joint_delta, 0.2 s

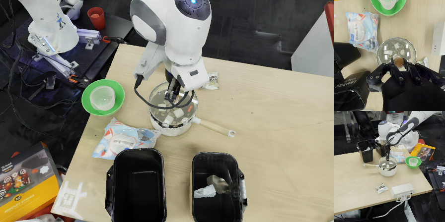R joints 2 24 -13 -111 5 129 -21, 586 -112 158, -9 -1 -100, -11 99 0, 38. Camera 728 -449 765, -20 41 -89, 90 43 0

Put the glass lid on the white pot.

R501504500495500511501462
